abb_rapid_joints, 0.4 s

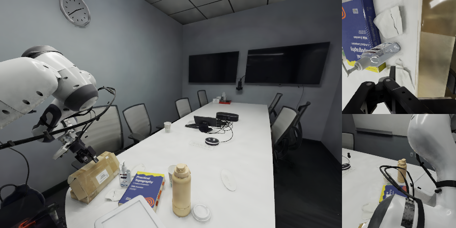R joints -13 58 59 -118 -88 96 79, 455 252 160, 28 -52 -81, -18 80 -57, 68. Camera 104 -516 653, 81 52 -27, 53 -85 -1
MoveAbsJ [-13.3,58.0,59.0,-118.5,-87.8,96.1,79.2], vmax, fine, tool0;
g_MoveTo 68.0;

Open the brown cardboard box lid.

MoveAbsJ [-30.5,55.0,66.6,-125.5,-84.2,108.2,71.0], vmax, fine, tool0;
g_MoveTo 67.9;
